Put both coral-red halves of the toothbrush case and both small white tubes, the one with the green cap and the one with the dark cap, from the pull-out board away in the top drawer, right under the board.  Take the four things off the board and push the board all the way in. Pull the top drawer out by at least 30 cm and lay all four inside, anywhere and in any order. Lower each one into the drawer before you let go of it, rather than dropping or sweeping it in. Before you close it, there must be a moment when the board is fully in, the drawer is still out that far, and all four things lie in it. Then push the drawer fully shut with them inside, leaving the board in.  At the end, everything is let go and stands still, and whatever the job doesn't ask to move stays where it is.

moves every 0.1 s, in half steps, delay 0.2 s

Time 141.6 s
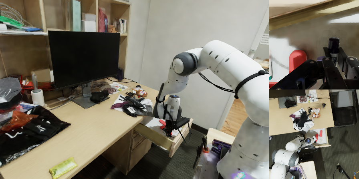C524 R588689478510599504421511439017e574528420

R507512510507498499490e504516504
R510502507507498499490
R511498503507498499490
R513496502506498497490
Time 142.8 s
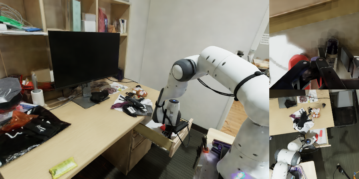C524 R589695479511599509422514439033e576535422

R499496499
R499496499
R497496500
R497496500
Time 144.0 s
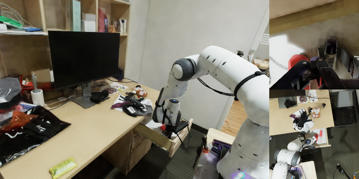C524 R589694479510599508422513439033e576533422

R500466500
R501432499
R518382502
R534344504
R555348503494524506500
R565364496487548512500
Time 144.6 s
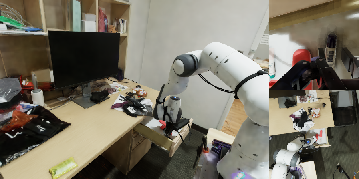C524 R590687480510599509422514439033e576527421

R572398492481570521500
R576422496477584525500
R582446502477592528500
R589458509477596528500
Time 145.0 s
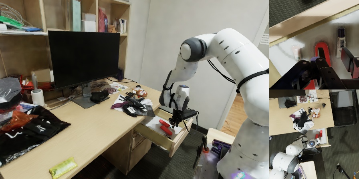C524 R600666482504600503408505461033e583509420

R593470517478596526505
R593478525478596526505
R587486528478596526507
R581492530477598528500
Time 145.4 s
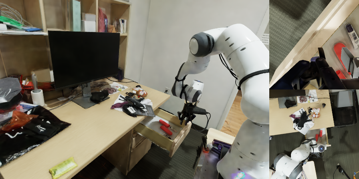C524 R616660482489599494401490508036e594504422

R587502525478586523500
R597514524481574521500
R579566505490548518500
R558614489497528520500
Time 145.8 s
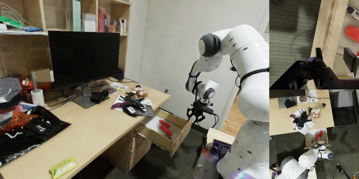C524 R629657484472596494416479550039e606505425

R523648481504514521500e580616540
R498664480509506524500
R492640491509504519500
R497612503510504513500
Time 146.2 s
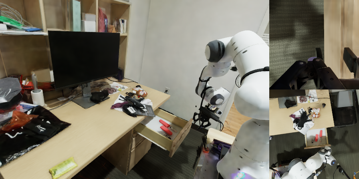C524 R636668481462593499425471560039e616512428

R501576513507502507500
R501552518506502503500
R504536518
R504528516
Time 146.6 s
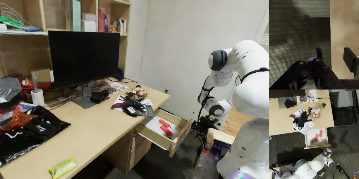C524 R634683478454589504430461559039e625523431

R490524518503500500500
R474524522506502503500
R461526526508502506500
R457528527508502506500
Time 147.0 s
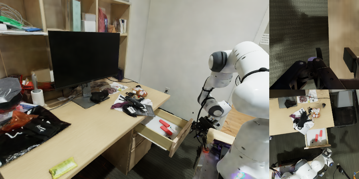C524 R632683480452588506430459559039e625524431

R445528533513504507500
R435530539517506509500
R405530554524506513500
R382530565528506518500
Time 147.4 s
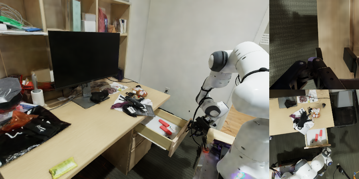C524 R625684484449585512433452557039e626525431

R368530570531508518500
R361532574532508519500
R361532574533508521500
R364534574535508519500
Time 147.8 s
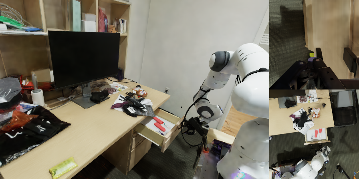C524 R611684491444579525439440552039e627527431

R368534576535508519500
R368534576535508519500
R375532574532508516500
R379532570529508514500
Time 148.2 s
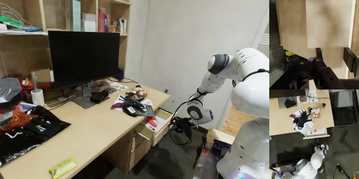C524 R591685500439568540447427542039e626534432

R384530569527506511500
R385530568524506508500
R384530566524506508500e422586494
R381530563522506506500e415588489
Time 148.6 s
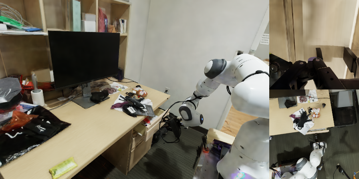C524 R574685511438557553453418533039e622543432

R390532555520502506500
R404532547517500506500
R428530538513500505500
R451530530508500503500
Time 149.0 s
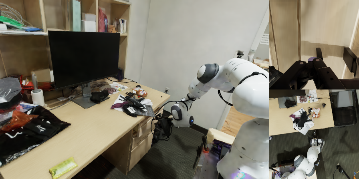C524 R559686519438551560455415527039e615549431

R465528522
R474528516e459544486
R477528514e458540488
R476526512
